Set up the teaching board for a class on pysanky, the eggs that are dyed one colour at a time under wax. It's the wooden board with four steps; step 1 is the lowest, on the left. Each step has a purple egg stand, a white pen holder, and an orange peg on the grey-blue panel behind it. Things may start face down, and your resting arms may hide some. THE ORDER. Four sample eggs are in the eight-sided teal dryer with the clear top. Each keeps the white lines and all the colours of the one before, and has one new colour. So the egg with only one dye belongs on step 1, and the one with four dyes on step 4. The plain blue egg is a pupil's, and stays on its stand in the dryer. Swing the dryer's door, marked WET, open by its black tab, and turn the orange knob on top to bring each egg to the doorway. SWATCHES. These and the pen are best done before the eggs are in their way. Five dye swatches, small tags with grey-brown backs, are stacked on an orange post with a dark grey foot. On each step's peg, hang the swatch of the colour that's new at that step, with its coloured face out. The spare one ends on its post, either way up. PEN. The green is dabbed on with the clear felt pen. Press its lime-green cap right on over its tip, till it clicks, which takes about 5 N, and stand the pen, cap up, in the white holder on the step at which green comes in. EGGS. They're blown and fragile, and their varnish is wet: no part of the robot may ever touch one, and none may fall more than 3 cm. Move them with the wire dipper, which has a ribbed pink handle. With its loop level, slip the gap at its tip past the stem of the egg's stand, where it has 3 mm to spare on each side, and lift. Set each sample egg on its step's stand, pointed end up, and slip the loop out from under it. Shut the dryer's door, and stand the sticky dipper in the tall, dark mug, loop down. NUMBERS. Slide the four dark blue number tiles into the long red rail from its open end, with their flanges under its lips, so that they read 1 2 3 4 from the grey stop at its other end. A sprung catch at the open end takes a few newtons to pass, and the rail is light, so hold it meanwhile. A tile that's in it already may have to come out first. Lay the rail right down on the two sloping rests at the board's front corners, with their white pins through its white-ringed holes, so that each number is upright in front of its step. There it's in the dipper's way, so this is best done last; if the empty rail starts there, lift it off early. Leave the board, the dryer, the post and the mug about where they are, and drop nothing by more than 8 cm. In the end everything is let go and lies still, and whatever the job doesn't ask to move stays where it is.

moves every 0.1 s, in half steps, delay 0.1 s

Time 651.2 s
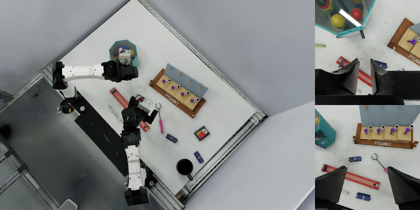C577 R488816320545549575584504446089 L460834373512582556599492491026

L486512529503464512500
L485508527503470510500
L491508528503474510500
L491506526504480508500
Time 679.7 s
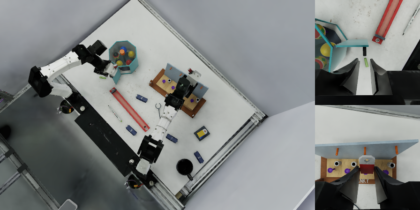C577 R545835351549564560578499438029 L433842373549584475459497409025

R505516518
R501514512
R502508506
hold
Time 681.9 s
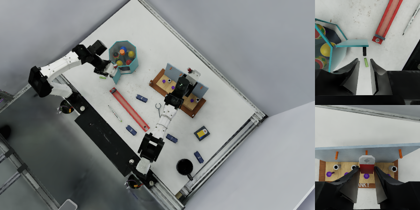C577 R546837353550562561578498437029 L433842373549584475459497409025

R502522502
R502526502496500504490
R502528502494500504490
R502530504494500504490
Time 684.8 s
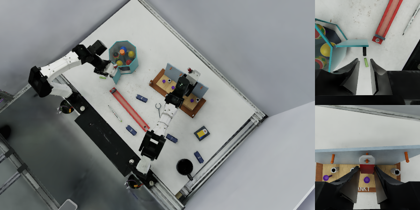C577 R547842356551560561578498437029 L433842373549584475459497409025

R502500500521500483490
R502498500523498481490
R502496502523498479490
R502496502523498477490
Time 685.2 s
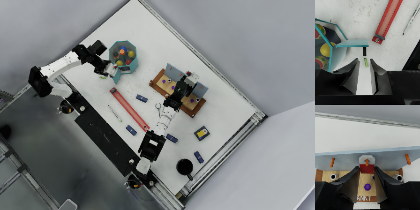C577 R548843357555549568577500437029 L433842373549584475459497409025

R502494502519498479490
R500494502517500481490
R500492500511500485490
R498494498509500488490
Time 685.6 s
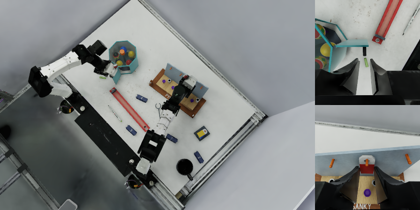C577 R549844358558537573578500437029 L433842373549584475459497409025

R498494498505500490490
R498494498502500492490
R498494498500502494490
R498494498
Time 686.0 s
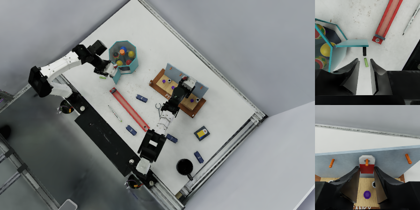C577 R549844358559533574578500438029 L433842373549584475459497409025

R498494496498502496516
R498494498500500496516
R498496498500500498515
R502480504504500496500
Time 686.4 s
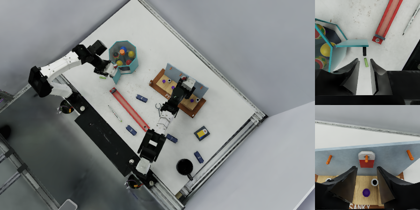C577 R548847356559536572578498437043 L433842373549584475459497409025

R505460512510500495500
R505458514512500495500
R505458514512500495500
R503458510512500495500
R502458506512500495500
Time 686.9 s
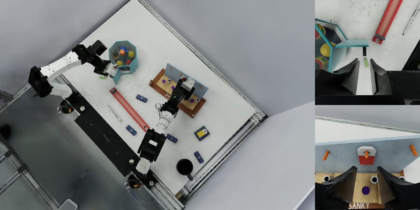C577 R548849356559537572578497437044 L433842373549584475459497409025

R496460494508500496500
R491462484506502500500
R490464463502502504500
R489470445495504510500
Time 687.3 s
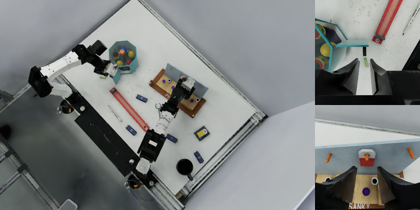C577 R548846356560535572578497437044 L433842373549584475459497409025

R496486424485508519500
R505502410478510529500
R515520399470512539500
R526530389466514546500
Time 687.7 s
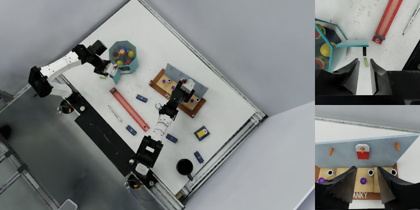C577 R547842348559541569577497436044 L433842373549584475459497409025

R518522417474510539500
R512514421476510539500
R508510418474510541500
R505502434480508535500
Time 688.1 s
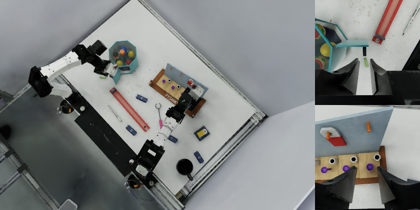C577 R552846336556560557572498431044 L433842373549584475459497409025

R514502423478512537500
R513518413474512543500
R504522426476510539500
R508532420472512543500
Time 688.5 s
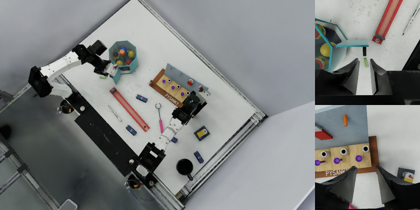C577 R556843327551572548569500427044 L433842373549584475459497409025

R505544412467512548500
R498542426472508543500
R502540414470510545500
R499536404468510546500
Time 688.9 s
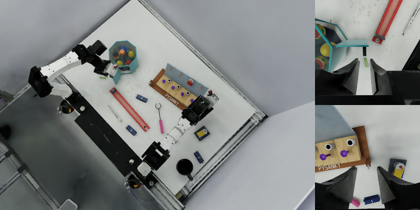C577 R560845318542583536564501423044 L433842373549584475459497409025

R496526426474506539500
R498530414470510543500
R495532404465510548500
R492526423474508543500
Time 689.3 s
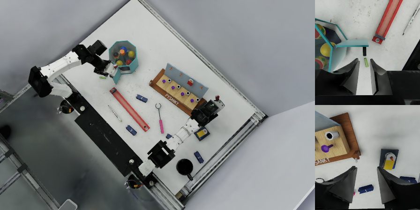C577 R564847308532592524559500419044 L433842373549584475459497409025

R492532413472508543500
R481532411472508545500
R482524427476506539500
R483526433478506537500
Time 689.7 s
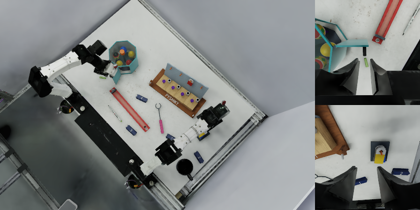C577 R567850300521597512556498417044 L433842373549584475459497409025

R477528437480506535500
R481524445482506531500
R480520453485506527500
R480520457487504523500
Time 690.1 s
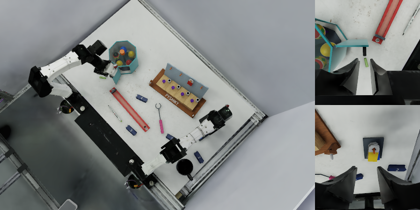C577 R569853294512599505554497416044 L433842373549584475459497409025

R480518461489504521500
R482518463491504522500
R484518465491504520500
R484522469493504518500
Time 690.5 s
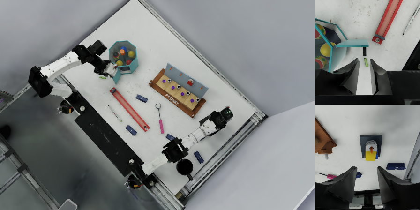C577 R569855292508600502553497416044 L433842373549584475459497409025

R481522473493504518500
R481518475493504516500
R479518475493504516500
R479516477495504516500
R481516475495504516500
R481516477495504516500
R479516477493504516500
R479514477493504514500
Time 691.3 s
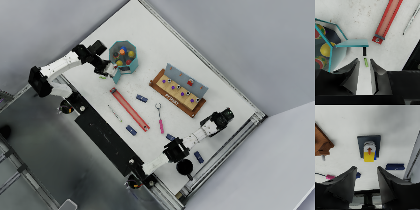C577 R569856291506600501553497415044 L433842373549584475459497409025

R481512483495502512500
R485506489498500508500
R490500497
R496498502
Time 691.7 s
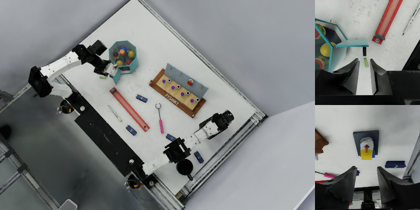C577 R567858288501600498552497415044 L433842373549584475459497409025

R498498502
hold
hold
R502496502
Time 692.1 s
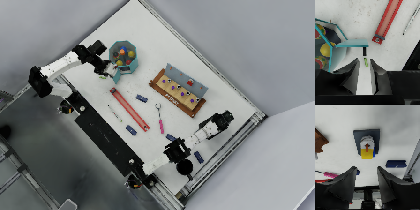C577 R566858288500600498552498415044 L433842373549584475459497409025

R504496502
R504496502
R504496502
R504496502
R504496502
R504496502
R504496502
R502496502
R502496502
R502496502
R500496500
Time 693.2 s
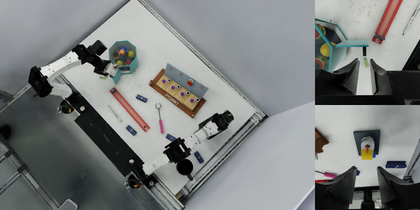C577 R567858288501600498552498415044 L433842373549584475459497409025

R500496500
R500498500
R500502500
R500508500
R500514500
R502524500
R504528502500502498500
R504522502
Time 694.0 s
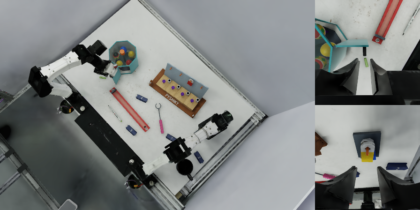C577 R566861288500600498552498415044 L433842373549584475459497409025

R506518502
R506518502
R506520502
R504516500
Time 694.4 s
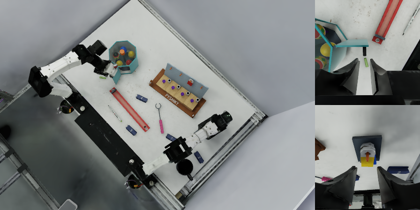C577 R567864288500600498552498415044 L433842373549584475459497409025

R504516500
R504518500
R502518500
R504514500
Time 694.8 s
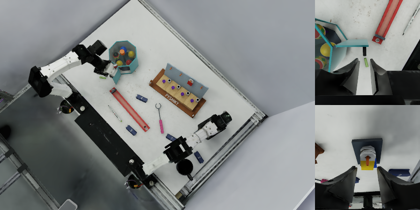C577 R567867288501600498552498415044 L433842373549584475459497409025

R502514498500504500500
R500512498
R500512498
R500508498
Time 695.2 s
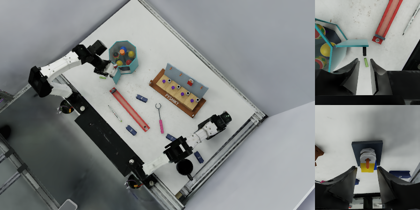C577 R567868288501600499552498415044 L433842373549584475459497409025

R500506498
R500506498
R498506496
R498506496
R498506496
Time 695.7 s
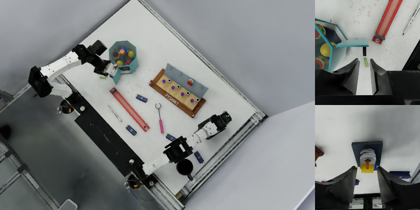C577 R567868288501600499552498415044 L433842373549584475459497409025

hold
hold
hold
hold
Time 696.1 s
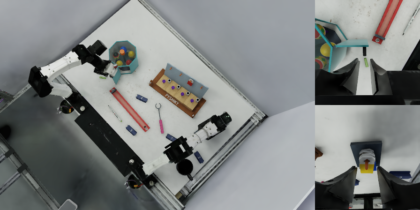C577 R567868288501600499551498414044 L433842373549584475459497409025

hold
hold
R500504500
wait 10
R498502500498500500460
R498502500498500500460
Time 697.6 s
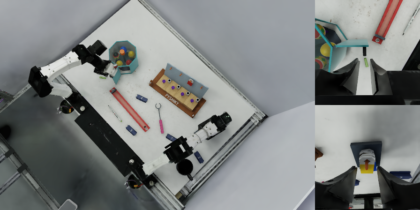C577 R567868288501600499551498414037 L433842373549584475459497409025

R500502500498500500470
R500502500500500500472
R498502502500500500472
R498502502500500500472
R500500500
R500500500
R500496500
R498492502
R498484502
R498478500
R498470500
R498460500
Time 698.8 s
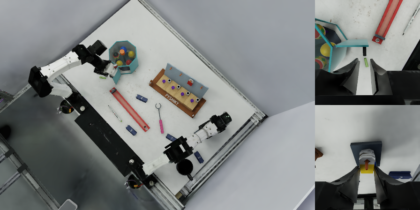C577 R567868288501600499551498414029 L433842373549584475459497409025

R500452500
R502446502
R502450500
R500454500
